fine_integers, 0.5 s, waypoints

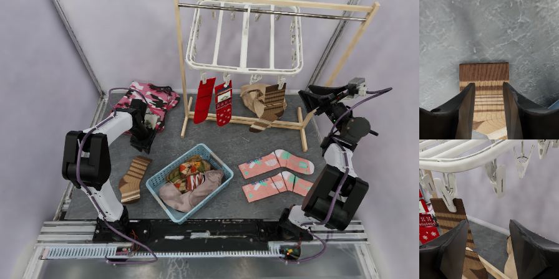R 364 -346 387, 77 53 34, 58 -82 -3, 47. L 330 260 64, 21 -9 -97, -35 -94 1, 30. Camera -193 1 891, 57 -2 -82, -1 -100 2
36384,-34583,38673,-14915,-4367,-21132,4712,33009,26006,6375,30250,-5520,3421,2997

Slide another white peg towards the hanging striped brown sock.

42127,-32008,41074,-14312,-4802,-20692,4850,33007,26000,6369,30246,-5520,3419,2996
